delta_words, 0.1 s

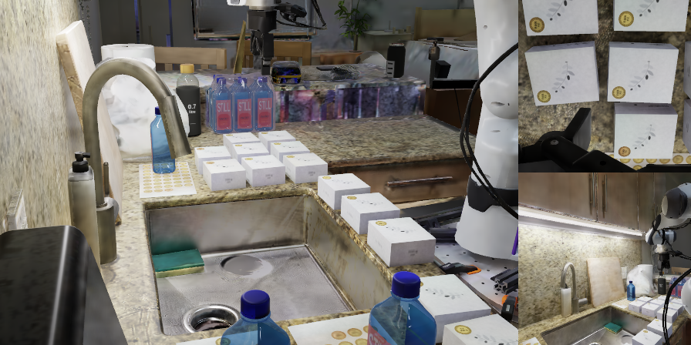R 7 222 1458, 0 100 0, 22 0 -97, 85. Camera 459, 0 32 95, 100 0 0

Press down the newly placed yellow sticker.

R right 2 up 1 near 1 cw 1
